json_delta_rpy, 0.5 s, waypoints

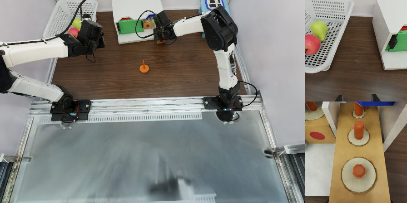R 459 -90 47, 70 13 -70, 15 -99 -3, 52. L 317 255 171, 85 12 -51, 13 -99 -2, 30. Camera -291 -23 746, 39 -1 -92, -3 -100 0

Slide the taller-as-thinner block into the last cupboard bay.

{"right": {"position": {"x": 8.9, "y": -2.1, "z": 0.6}, "rotation": {"roll": -1.2, "pitch": 1.1, "yaw": 0.5}, "grip": 0.13}, "left": {"position": {"x": 0.0, "y": 0.1, "z": 0.0}, "rotation": {"roll": 0.0, "pitch": -0.1, "yaw": 0.1}, "grip": 0.34}}
